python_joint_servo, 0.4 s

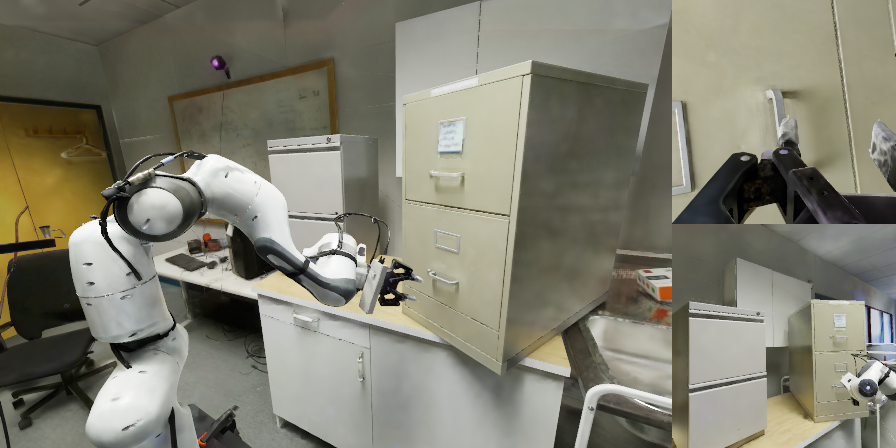R joints -42 -2 16 -130 -127 153 49, 576 -324 215, 62 -71 -34, -21 27 -94, 55. Camera -168 -561 608, 80 54 -24, 55 -83 -5
arm.servo_j([-0.733, -0.037, 0.274, -2.271, -2.216, 2.667, 0.849])
arm.gripper.move(0.055)

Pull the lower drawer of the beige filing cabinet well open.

arm.servo_j([-0.727, 0.035, 0.290, -2.228, -2.427, 2.554, 0.972])
